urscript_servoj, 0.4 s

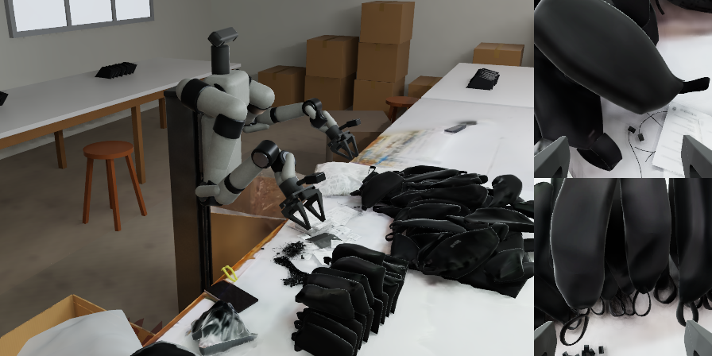R joints 18 9 40 -149 41 89 19, 428 -387 217, 65 -29 -70, -41 -91 0, 66. L joints 32 53 42 -145 64 61 -5, 447 297 197, 69 -24 -68, -26 -96 7, 58. Torso joints 659. Base. Camera 675 -1789 861, -25 91 -34, 96 26 0
servoj([0.3083, 0.1609, 0.7003, -2.6039, 0.7122, 1.5523, 0.3401]) # right
rq_move(67) # right
servoj([0.5543, 0.9285, 0.7391, -2.5292, 1.1194, 1.0617, -0.0865]) # left
rq_move(90) # left
set_torso([0.659])
set_base([0.000, 0.000, 0.0000])

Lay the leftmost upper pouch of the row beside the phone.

rq_move(63) # right
rq_move(86) # left
set_base([0.020, 0.001, 0.0017])
